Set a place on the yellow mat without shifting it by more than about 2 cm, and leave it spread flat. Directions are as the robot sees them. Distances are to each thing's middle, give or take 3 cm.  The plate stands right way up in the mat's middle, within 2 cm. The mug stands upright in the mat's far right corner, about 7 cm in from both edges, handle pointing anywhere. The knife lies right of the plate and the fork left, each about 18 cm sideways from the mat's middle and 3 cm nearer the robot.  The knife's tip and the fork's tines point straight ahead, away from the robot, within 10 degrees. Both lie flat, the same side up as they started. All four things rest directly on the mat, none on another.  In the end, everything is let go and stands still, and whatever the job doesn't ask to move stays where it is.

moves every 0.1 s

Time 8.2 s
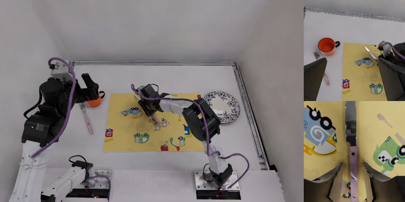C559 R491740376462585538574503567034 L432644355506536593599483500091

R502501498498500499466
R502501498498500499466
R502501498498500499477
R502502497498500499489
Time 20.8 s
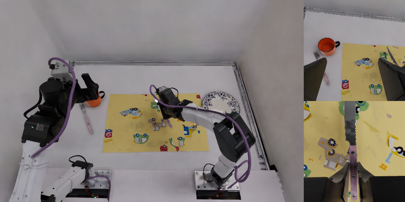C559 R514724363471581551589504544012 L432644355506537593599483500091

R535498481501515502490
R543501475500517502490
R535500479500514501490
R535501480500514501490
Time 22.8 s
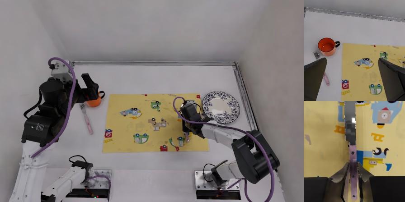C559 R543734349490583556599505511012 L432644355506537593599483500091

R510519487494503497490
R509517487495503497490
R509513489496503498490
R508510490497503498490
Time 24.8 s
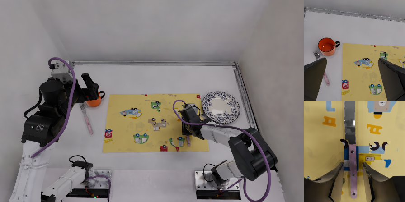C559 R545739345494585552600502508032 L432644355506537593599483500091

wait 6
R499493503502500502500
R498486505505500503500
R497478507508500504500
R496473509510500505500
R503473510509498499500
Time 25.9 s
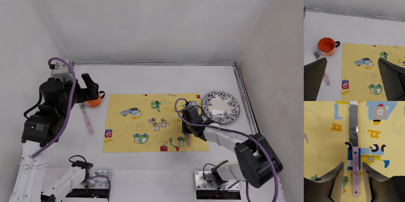C559 R544733348490580559599506508032 L432644355506537593599483500091

R510477510508497492500
R516482514506495483500
R518482520506493477500
R517482526506492474500
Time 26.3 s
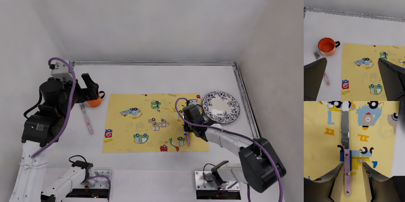C559 R548729350499578563599493510032 L432644355506537593599483500091

R517482531507491472500
R517486530506491471500
R516487530506490470500
R513485533507490471500
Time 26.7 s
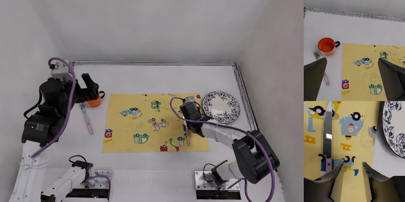C559 R555728355515575565593467517032 L432644355506537593599483500091

R511482536508490471500
R510480538509490472500
R510480538510490472500
R510481538510490472500
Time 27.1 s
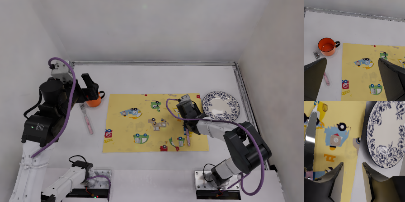C559 R560727362527567569579444523032 L432644355506537593599483500091

R509482537510491473500
R509487532508493475500
R509492527507494477500
R509497521505495481500
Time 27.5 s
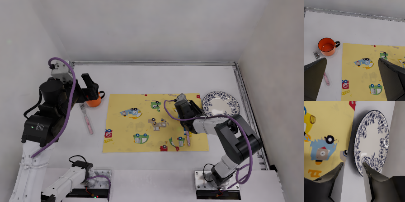C559 R562726369535556575563427525032 L432644355506537593599483500091

R509501516503496484500
R508507510501498487500
R507509508499499491500
R507511506498500493500
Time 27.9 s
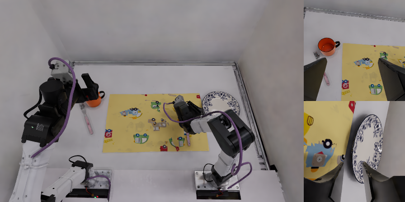C559 R563729371539553576553420528032 L432644355506537593599483500091

R507509504498501495500
R505507504499501496500
R504507505499501497500
R504506506500501497500
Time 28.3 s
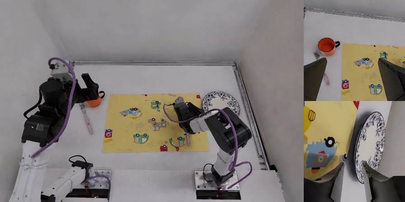C559 R565732371541554574551419530032 L432644355506537593599483500091

R504507507499501497500
R503506508
R502502508
R500498509
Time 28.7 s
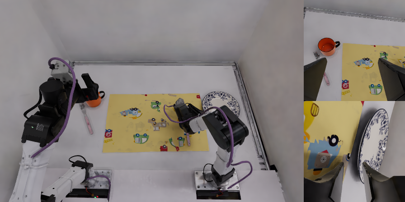C559 R566735370543555572549419532032 L432644355506537593599483500091

R499496510
R499496509
R499496509
R499496508
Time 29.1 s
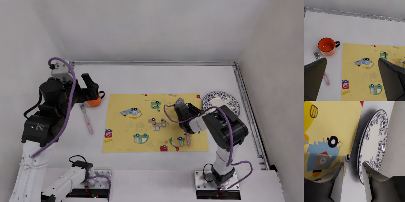C559 R566735371543554572549419532032 L432644355506537593599483500091

R498496507
R498496506
R499498503
hold
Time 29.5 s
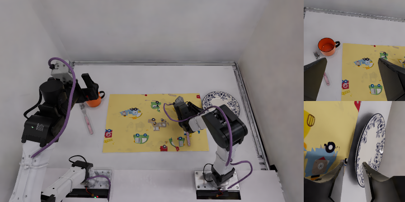C559 R565734373543553573549418530032 L432644355506537593599483500091

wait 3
R507501499499502500500
R514501498498504499500
R513501498499503499500
R513502500499503499500
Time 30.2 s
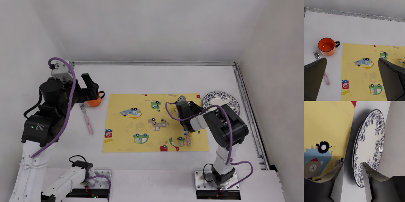C559 R569734373545553572550418528032 L432644355506537593599483500091

R511502501499503500500
R509502501
R508501502499503500500
R506501503
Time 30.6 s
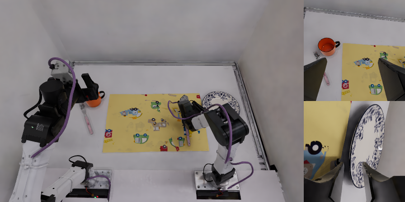C559 R572734373548553570551418527032 L432644355506537593599483500091

R506501504500502500500
R508502502499503500500
R507501502
R505500503
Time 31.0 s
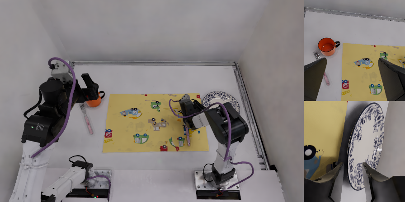C559 R574734374550553569551418526032 L432644355506537593599483500091

R504500501500501501500
R502501501
hold
R498500501
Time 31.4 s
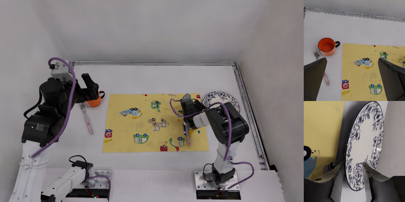C559 R575734374551553568552418525032 L432644355506537593599483500091

R498501501
R498500501
R498500501
R498501501
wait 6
R500501499499500500468
R500501499499500500468
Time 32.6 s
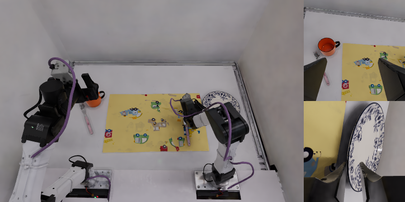C559 R575735375549554568552419526014 L432644355506537593599483500091

R500500499500501499478
R502497500
R502495500
R503494500501502498500
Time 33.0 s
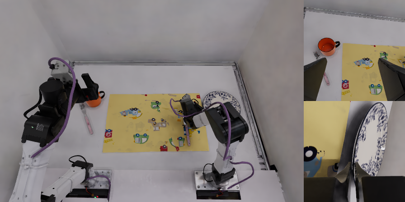C559 R575736374549555568553420527005 L432644355506537593599483500091

R503489500502502498496
R504485500502502498496
R503477499
R503470499502500498496
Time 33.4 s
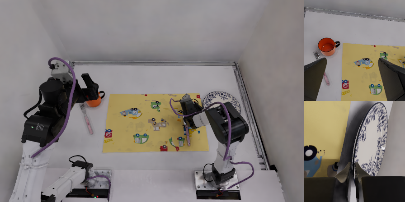C559 R575736374549556566553420529005 L432644355506537593599483500091

R495460500504496499496
R487453503507492500496
R487460504507492500496
R490473502505493498496
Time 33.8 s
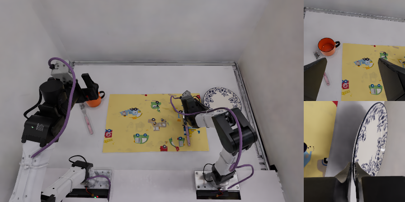C559 R573726375546554571554420526005 L432644355506537593599483500091

R495486499501495497496
R499493498500497496496
R500493498500497497496
R500493498501498497496
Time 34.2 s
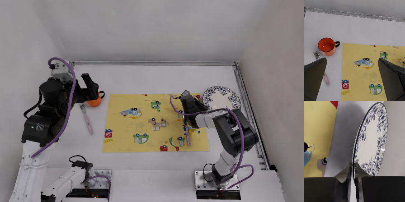C559 R572725375545554571553420528005 L432644355506537593599483500091

R499493498501498497496
R499493499
R499492501
R500492502503501500496
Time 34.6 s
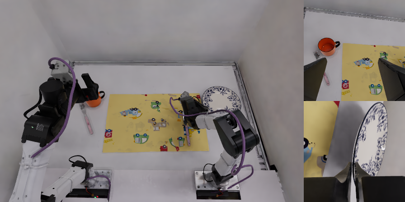C559 R572725374544554572550419530005 L432644355506537593599483500091

R501495502503501500496
R502498501
R502499501
hold
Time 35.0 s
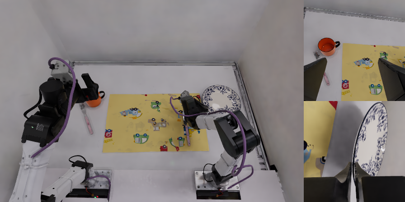C559 R571724374543553573551419528005 L432644355506537593599483500091

R502500499
R502500499
R502501499
R502501499
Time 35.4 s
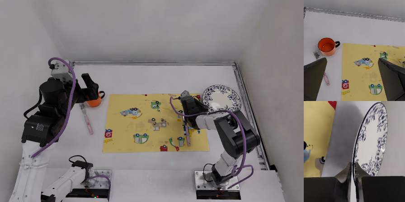C559 R571723374544552573551418528005 L432644355506537593599483500091

hold
hold
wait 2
R492498497500496501496
R483494495501491501496
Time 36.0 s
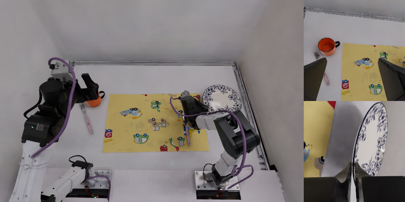C559 R571724374544552573550418528005 L432644355506537593599483500091

R470492490501484501496
R458488489502478501496
R450488489503474502496
R447492489502472503496
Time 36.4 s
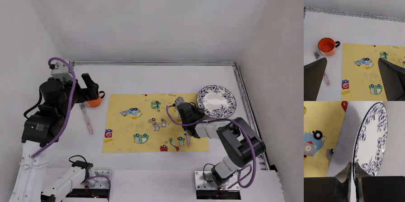C559 R562721368532550580543417534005 L432644355506537593599483500091

R458497493500477503496
R458500492499477503496
R455501490499476503496
R460501492499479503496
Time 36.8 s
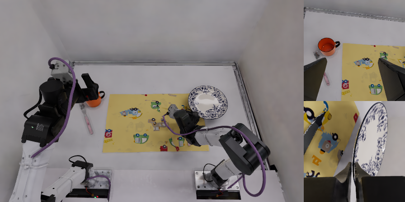C559 R553721363517550585535416543005 L432644355506537593599483500091

R455500490499476504496
R452499490499475504496
R459499491499479504496
R453499489499476504496
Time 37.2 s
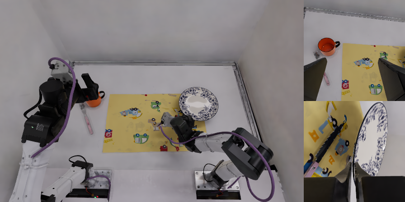C559 R544722359502551586526417549005 L432644355506537593599483500091

R451499488499475504496
R458499489499478504496
R453498487499476505496
R449497487499475505496
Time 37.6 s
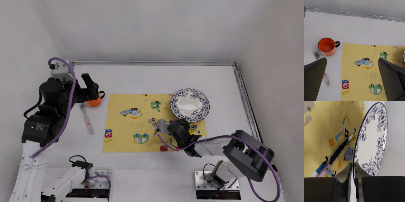C559 R535722355489553584517417554005 L432644355506537593599483500091

R455497489500478505496
R450497486500475506496
R448496484500474506496
R454496487500477506496
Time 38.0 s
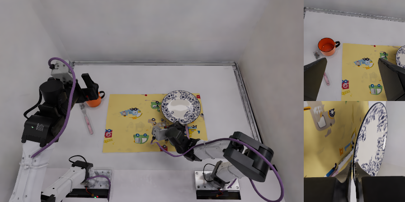C559 R526723350475553581506418556005 L432644355506537593599483500091

R447494486500475507496
R444492485501473509496
R449493486501476508496
R446498484501474508496
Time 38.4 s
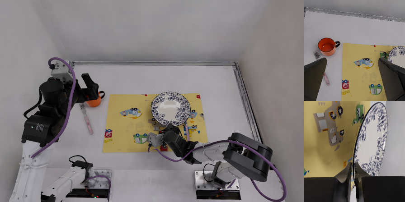C559 R516722346460552576499417556005 L432644355506537593599483500091

R445504482501473508496
R454505486500477507496
R460510486499479506496
R464510489499483507496
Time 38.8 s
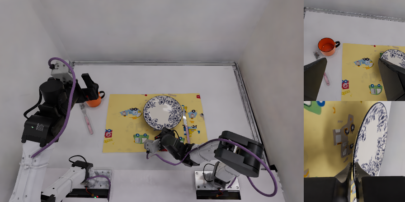C559 R510727343451553569490418556005 L432644355506537593599483500091

R469505492500486508496
R472508491499487507496
R476507492499489507496
R476504494500490507496
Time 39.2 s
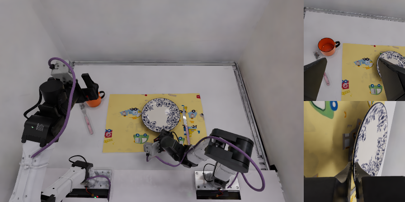C559 R508732342449554567487418556005 L432644355506537593599483500091

R477505494499490507496
R479504494499491507496
R479502495499491507496
R479501495499491507496
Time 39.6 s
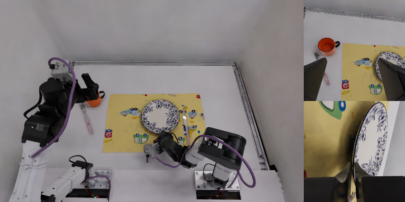C559 R508735342449555566485419557005 L432644355506537593599483500091

R480502494499491506496
R481503494498491506496
R481503494498491505496
R481501494498491506496
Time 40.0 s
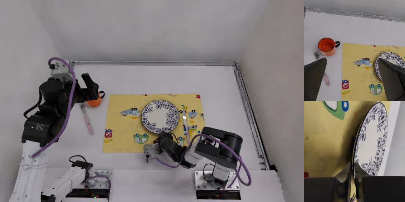C559 R508736342449555566485419556005 L432644355506537593599483500091

R482501493498491505496
R482501493498492505496
R482501493498492505496
R482501493497492505496
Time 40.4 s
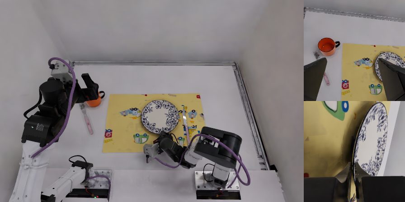C559 R508736342449555566485418556005 L432644355506537593599483500091

R483500493497492505496
R484500494497492505496
R485500494497493504496
R488500495498494503496
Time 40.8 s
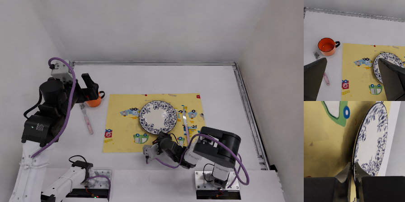C559 R505736341445554563485419557005 L432644355506537593599483500091

R491500497499496502496
R494500498499497501496
R497500500
hold
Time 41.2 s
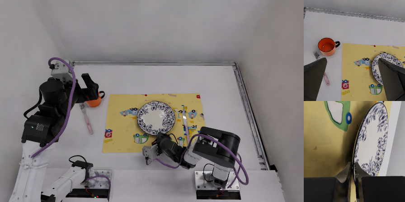C559 R504736340442554561484419557005 L432644355506537593599483500091

hold
R500500501499501501519
R500500501500501501519
R500500501499501500517
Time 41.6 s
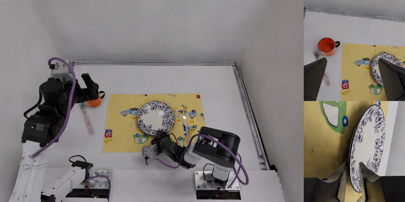C559 R502735340440551562486418555022 L432644355506537593599483500091

R503505499
R505508498497501497500
R505507498498501497500
R505507498498501497500
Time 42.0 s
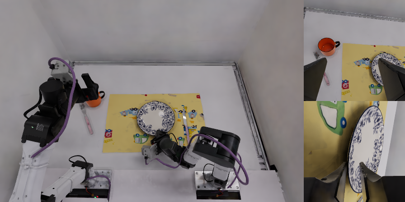C559 R502734340440551562486418555023 L432644355506537593599483500091

R505507498498501497500
R505506498498501498500
R504505499
R503503499
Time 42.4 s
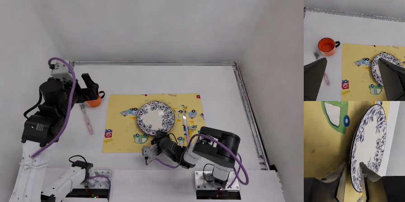C559 R503736340441553561485419556023 L432644355506537593599483500091

R502502499
R502502500
R502501500
hold
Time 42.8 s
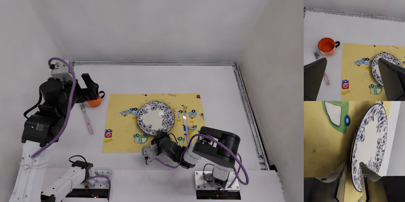C559 R503736340442553561485419557023 L432644355506537593599483500091

hold
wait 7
R501497495500499501500 L498506510502504501460
R502494491501497502500 L496512520505507503460
R502490486501496502500 L492521529506509505460
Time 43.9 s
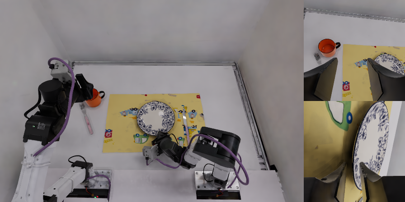C559 R505736339442554561484419557023 L430647357507536593599484499051

R500485483502495504500 L490525534506510507481
R497482483503494505500 L492521533508510507485
R501486483501495503500 L491520533507509507494
R505489483500496501500 L490523532506508507500
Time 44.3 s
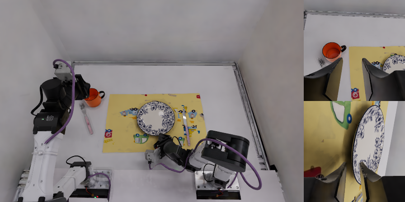C559 R505732335438551559485418555023 L425658366509536593599489495035

R505490482499496500500 L487525531505507507500
R505494485499497499500 L490517523505506505500
R507495488498498498500 L490518523505506505500
R509495492498499498500 L490519524505506506500
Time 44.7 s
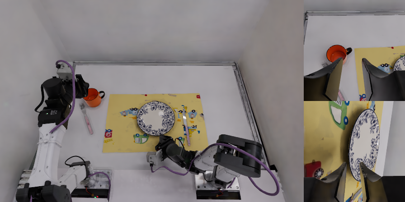C559 R506728332435549558485417554023 L420665373510536593599493492035

R510491492 L486526528504505506500
R507493493 L489523522503505505500
R508497494497501497500 L489523522503505505500
R510501494496501495500 L489521522504505506500
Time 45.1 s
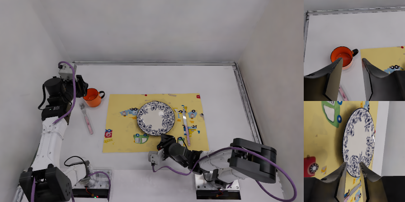C559 R508724331435549558487417555023 L415674380510537592600496491035

R511500494496502495500 L486526526503505506500
R507497496497501497500 L488524521502504505500
R506495497497501498500 L488526520501504505500
R505495498497501497500 L488525520502505505500
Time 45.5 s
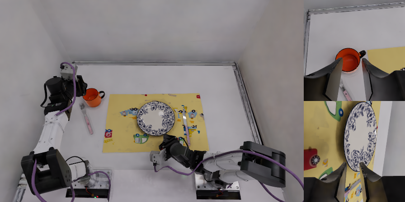C559 R511723330437551558486419557023 L411683386510539592599500489034

R505491498497502498500 L486529523502505506500
R503489500 L488528519501504505500
R503487501498502499500 L488530517500504505500
R505486502497503499500 L488528518501504504500
